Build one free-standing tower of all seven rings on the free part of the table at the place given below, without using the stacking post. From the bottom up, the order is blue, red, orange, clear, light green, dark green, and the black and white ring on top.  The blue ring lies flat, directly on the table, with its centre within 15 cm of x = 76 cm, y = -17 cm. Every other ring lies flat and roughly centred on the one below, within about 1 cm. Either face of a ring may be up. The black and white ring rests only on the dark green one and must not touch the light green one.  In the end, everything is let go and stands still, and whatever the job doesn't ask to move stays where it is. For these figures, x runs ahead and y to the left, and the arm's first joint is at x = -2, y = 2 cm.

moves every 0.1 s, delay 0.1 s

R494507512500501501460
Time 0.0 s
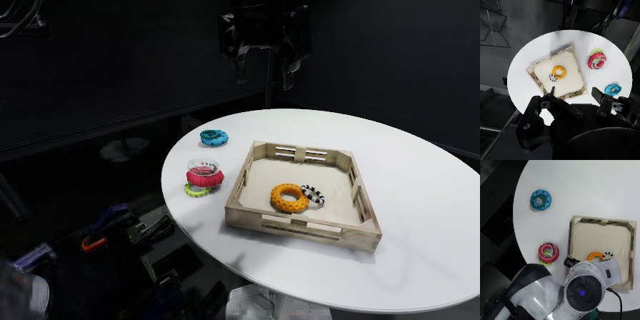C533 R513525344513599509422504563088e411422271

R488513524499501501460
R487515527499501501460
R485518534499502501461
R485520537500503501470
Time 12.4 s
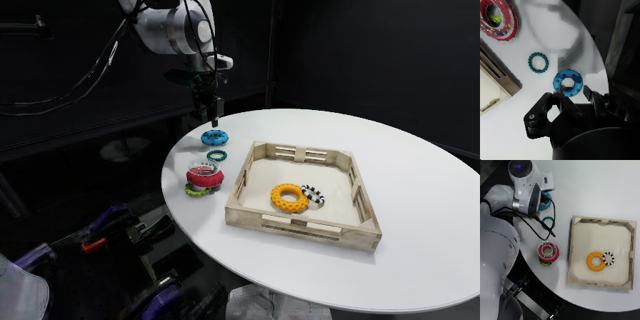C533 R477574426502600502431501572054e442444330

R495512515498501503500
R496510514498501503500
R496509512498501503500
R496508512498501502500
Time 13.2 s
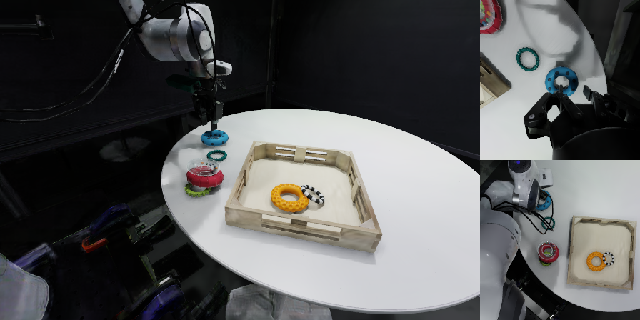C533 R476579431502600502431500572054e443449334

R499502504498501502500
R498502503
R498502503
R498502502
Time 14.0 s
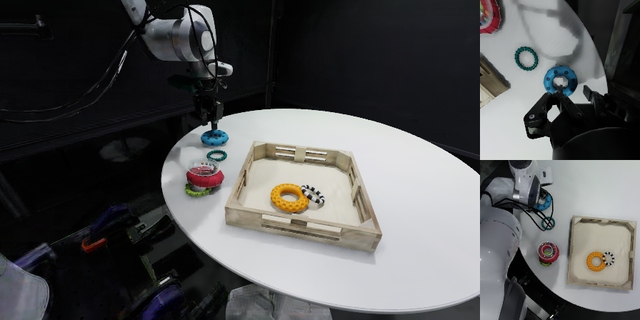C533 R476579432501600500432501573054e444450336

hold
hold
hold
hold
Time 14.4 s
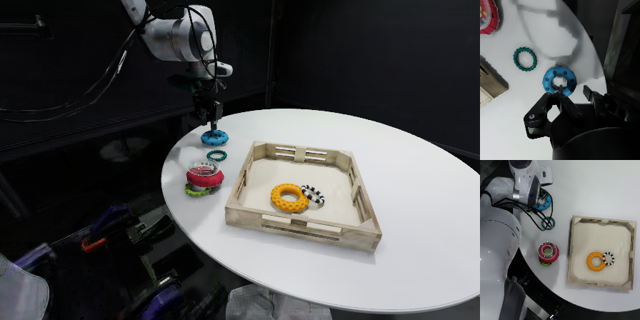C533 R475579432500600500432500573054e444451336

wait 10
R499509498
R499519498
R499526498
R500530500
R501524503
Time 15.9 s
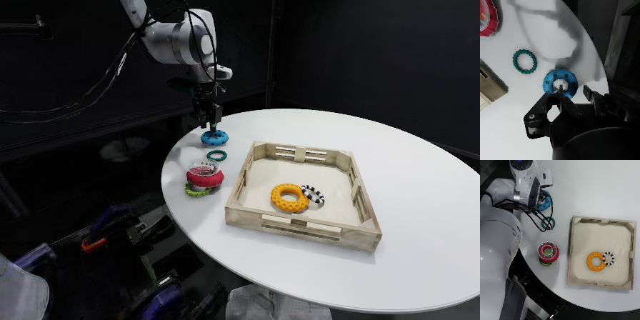C533 R474583431499600499432500573054e444451336

R502517504
R503509504
R504505505
R504504505501499498460
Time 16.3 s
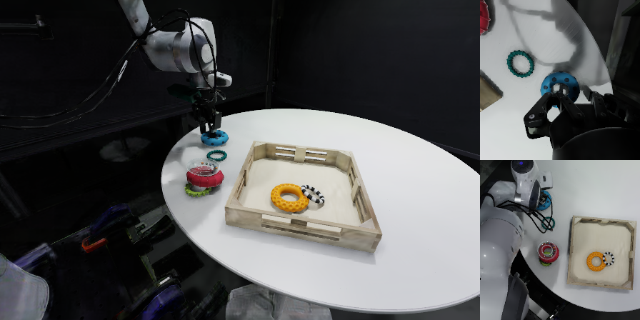C533 R474587430498600498432500573054e445453338

R504504505501499498460
R504504504501499498460
R504504503501499499460
R503504502500499499467
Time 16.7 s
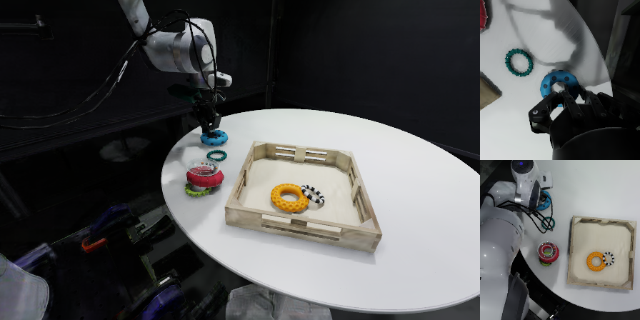C533 R474587431499600500432499573033e445453338

R503503501500499499471
R502503501499500499471
R502503501499500499471
R501503500
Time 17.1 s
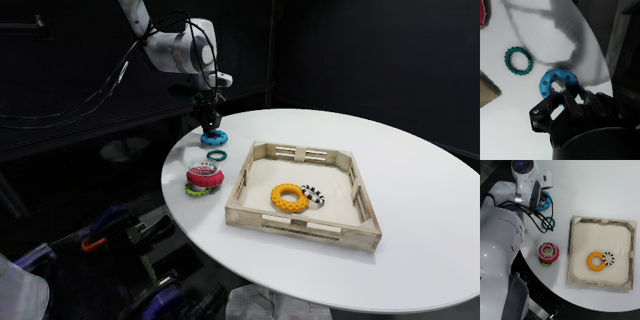C533 R474587432499600500432499573029e445454338

R501503499
R500503499
R500503499
R500485499
R500467498
R509447493
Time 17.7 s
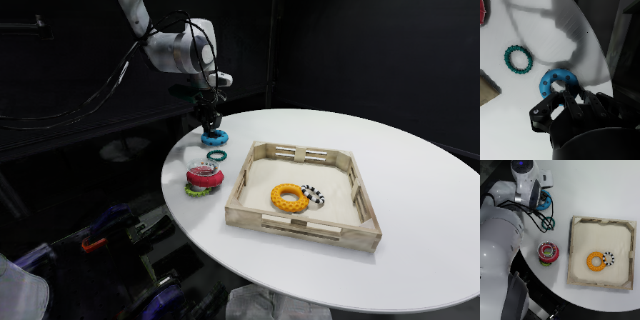C533 R475587432500600500431500573029e444453338

R516430485
R525436475
R531450467
R533467462
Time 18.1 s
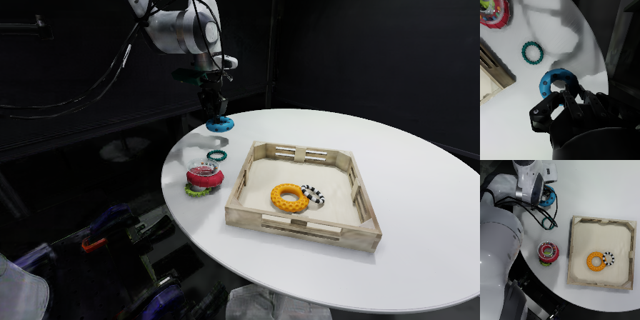C533 R482573432502600500431501573029e444449334

R520482468499500503490
R517489468499500504490
R518491469500500504490
R523489467500501503490
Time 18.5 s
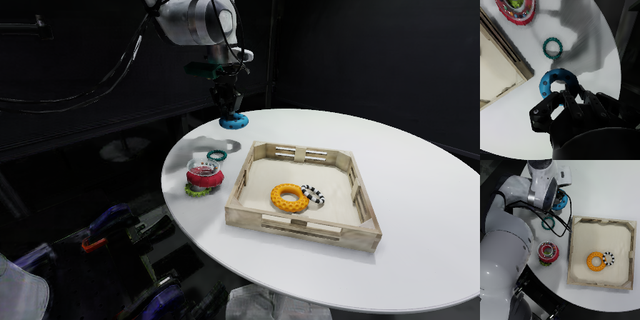C533 R493569424503600499431502572029e447446329

R517488472501501503490
R519487472501501503490
R520487472501501503490
R525487470501501503490
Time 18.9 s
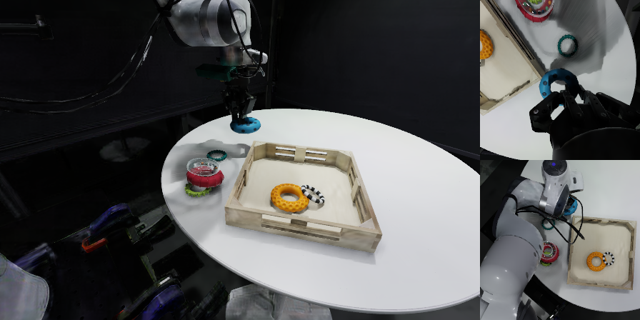C533 R502569417502600498431503572029e450445327

R517488475502501503490
R518488474502500503490
R520488473502500503490
R524487471502500503490
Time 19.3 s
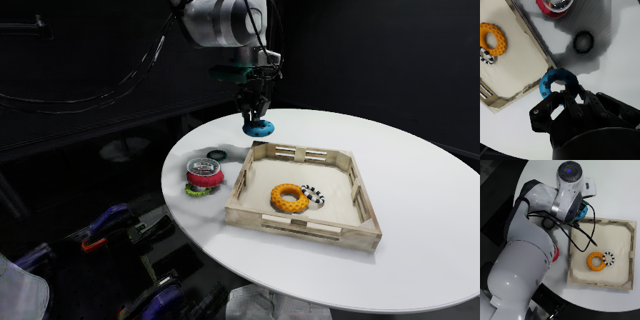C533 R512569411502600498431503572029e452445324

R517488477502501503490
R519488477502501503490
R521488477502501503490
R526487475502501503490
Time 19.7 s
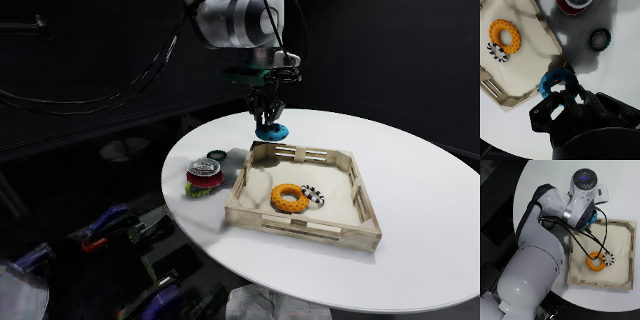C533 R521569403502600498431503572029e455445322

R519487481502501503490
R522488481502501503490
R523489480502500503490
R528490478502500503490
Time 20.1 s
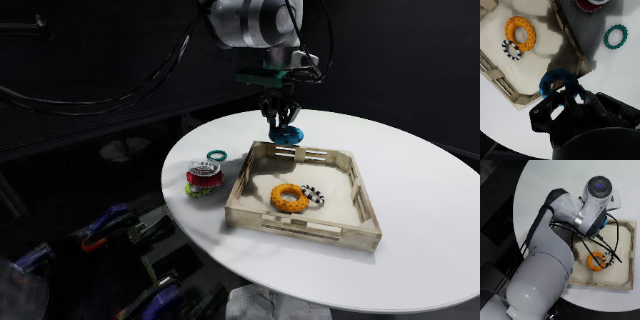C533 R531568396502600498431503573029e458445320

R521491483502501503490
R523493483502501504490
R525493483502501504490
R529494480501500504490
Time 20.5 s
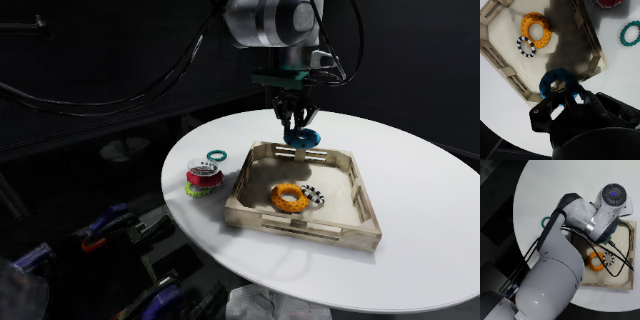C533 R539568390503600498431503573029e460445317

R522494485501501504490
R524494484502501504490
R525493484502501504490
R530493481502500504490
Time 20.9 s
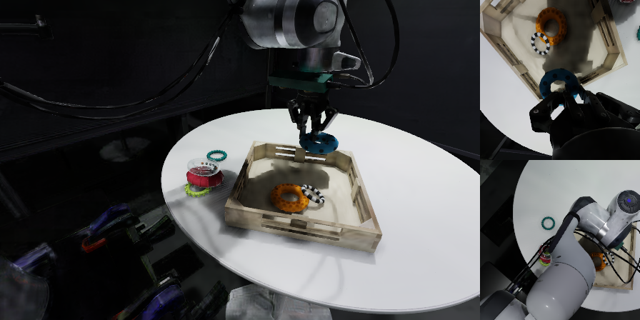C533 R550568383503600498431503573029e465448316

R523493486502500504490
R525493485502501504490
R526494485502501504490
R531493482502501504490
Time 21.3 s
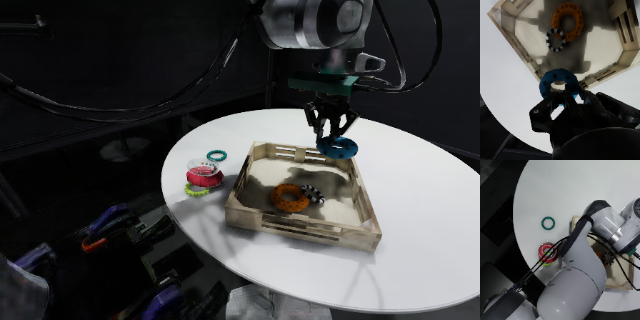C533 R559568376503600498431503572029e469450314

R523493487502501503490
R526494486503500503490
R527494485503500504490
R532493482503500504490
